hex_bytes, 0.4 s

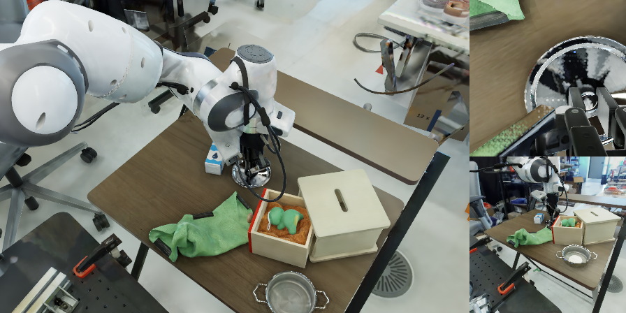R 41 788 642, 0 100 1, -43 0 91, 18. Camera 805, 0 76 65, 100 0 0

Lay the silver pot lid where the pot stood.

8687CB5F984384C7AEFFF
